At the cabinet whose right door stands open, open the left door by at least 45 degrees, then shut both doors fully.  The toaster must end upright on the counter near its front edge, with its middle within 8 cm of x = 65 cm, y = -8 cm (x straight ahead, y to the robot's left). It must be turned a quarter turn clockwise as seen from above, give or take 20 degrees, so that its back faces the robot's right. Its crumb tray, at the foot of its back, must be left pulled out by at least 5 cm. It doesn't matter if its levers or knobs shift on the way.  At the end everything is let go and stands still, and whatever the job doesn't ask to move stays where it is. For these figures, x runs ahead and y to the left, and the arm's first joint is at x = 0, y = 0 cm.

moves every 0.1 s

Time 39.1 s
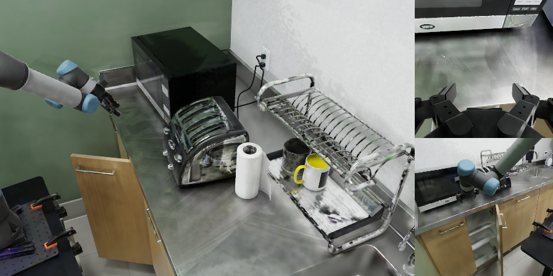C537 R397735613563576513529491405085

R443544546507494491500
R444540537507494492500
R448536528506495493500
R454531520506496495500
R461526514505497496500
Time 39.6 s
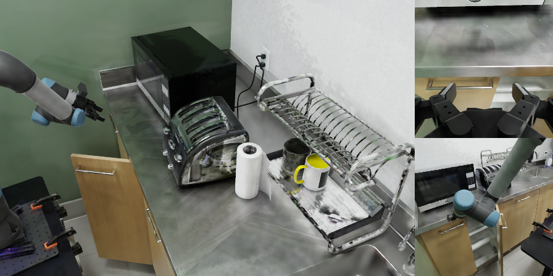C537 R374751628570566526536498407085

R471519509503497497500
R482513504501498498500
R492507501
R497504500
R499503499
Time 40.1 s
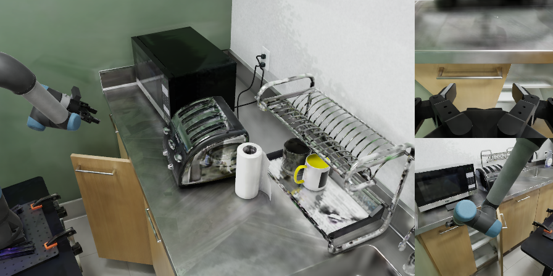C537 R368754630571564529538500408085

R499503499
R499503499
R499503499
R499502499
R500502499
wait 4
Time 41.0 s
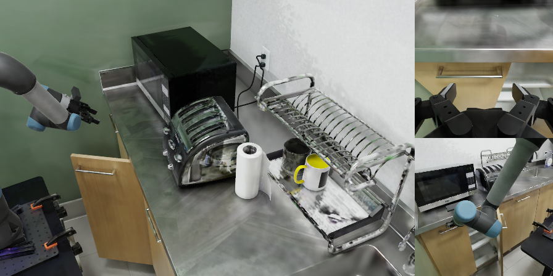C537 R367755630571564529538499408085

R503504502500500500460
R507508505500500500460
R510511507500500500460
R511510508501500500460
R510509507501500500460
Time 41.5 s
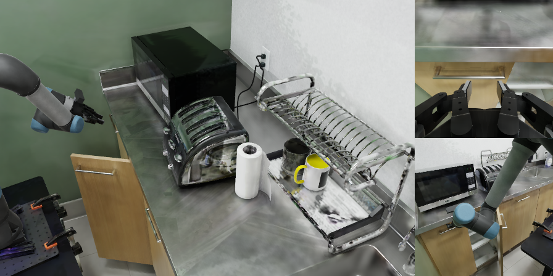C537 R370759632571564529538499408033

R512508507501500500460
R513507507500500500475
R515507507500500500490
R514506507
R514507506
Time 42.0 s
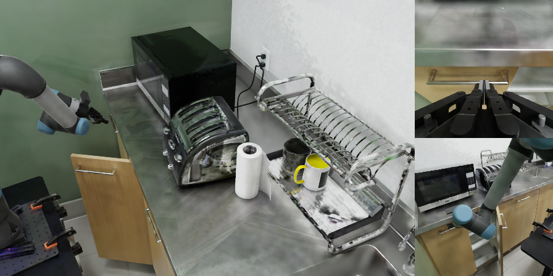C537 R376763635571565529538499408002

R514506507
R514507507
R514507507
R513508506
R512507505
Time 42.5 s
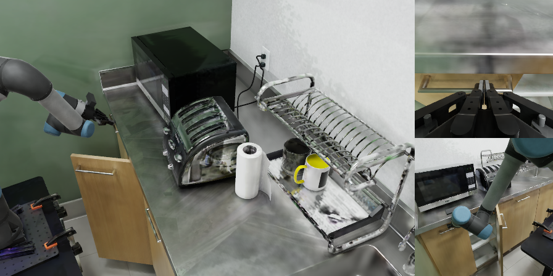C537 R381767637571565529538499408002

R510506505
R508504504
R507503503
R505502502
R505501503
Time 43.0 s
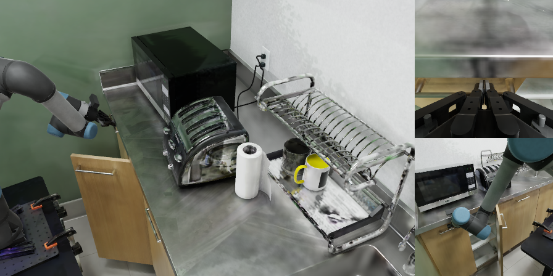C537 R384769638571565529538499408002

R503501502
R503501502
R501501501
R501501501
R499500500
R498500499501501500499
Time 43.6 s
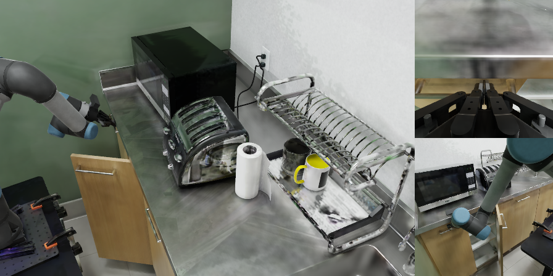C537 R384769638571564529538500408002

R495500499
R494500498502502501499
R491500498502502501499
R490500497502503501499
R486500497502504501499
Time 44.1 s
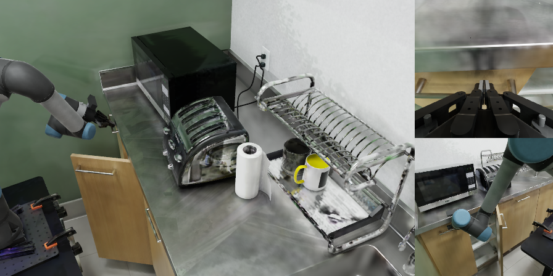C537 R381770637571564528535502406002

R484499497502505501499
R484499497502505501499
R484499497503504501499
R484499497503504501499
R484499497503504500499
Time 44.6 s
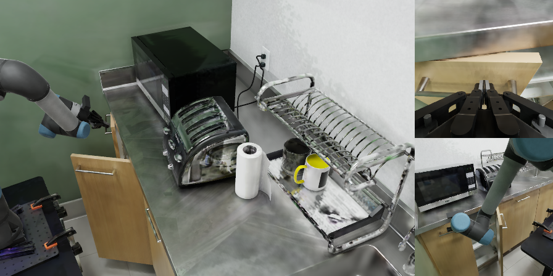C537 R375770636572564526528507404002

R484499498502504500499
R483499499503505500499
R483499499503505501499
R483499500503505501499
R484499500503504501499
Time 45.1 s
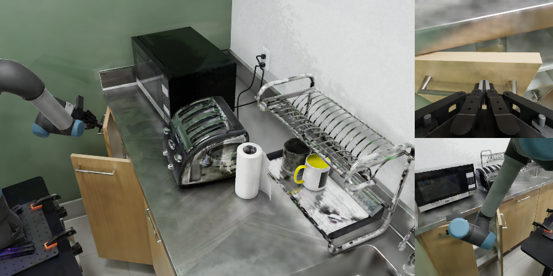C537 R367770635574563523520511403002

R484499501503504500499
R484498501503504500499
R483498502503504500499
R484498502503504500499
R484498503503505500499
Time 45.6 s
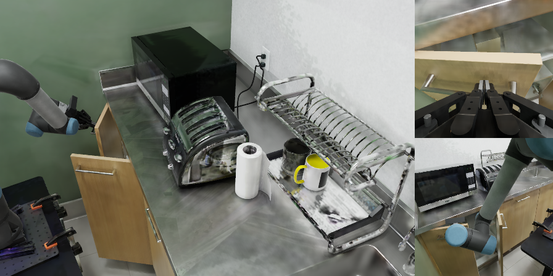C537 R360770635576562520514515402002

R484498504503505500499
R484498504503505500499
R484498505503504499499
R484499505503504499499
R484499505503504499499
